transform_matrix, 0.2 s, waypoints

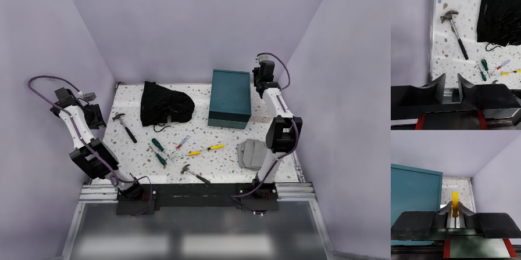R 563 -357 227, 86 -22 -46, -11 -96 26, 17. L 287 475 203, 42 -2 -91, 19 -98 11, 30. Camera -173 12 964, 49 0 -87, -1 -100 0
right matrix: 0.495 -0.108 0.862 0.563 0.176 -0.959 -0.221 -0.357 0.851 0.261 -0.456 0.227; gripper: 0.017
left matrix: 0.887 0.189 0.420 0.287 0.217 -0.976 -0.019 0.475 0.407 0.108 -0.907 0.203; gripper: 0.030

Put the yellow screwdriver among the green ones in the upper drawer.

right matrix: 0.489 -0.112 0.865 0.585 0.204 -0.949 -0.239 -0.395 0.848 0.293 -0.441 0.215; gripper: 0.000
left matrix: 0.887 0.189 0.421 0.287 0.217 -0.976 -0.019 0.475 0.407 0.108 -0.907 0.203
